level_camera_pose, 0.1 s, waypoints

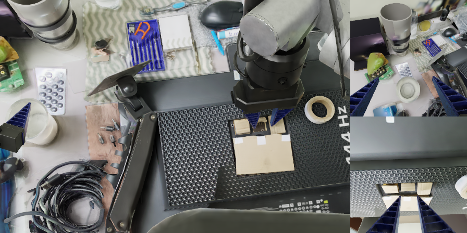R 170 820 192, 3 96 -27, 99 0 12, 32. L -286 673 198, 25 61 75, 96 -3 -29, 103. Camera 896, 0 97 24, 100 0 0
R543705298503596473599500512032 L428668299525561575596497471103

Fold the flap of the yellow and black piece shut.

R542704298502598479599501514030
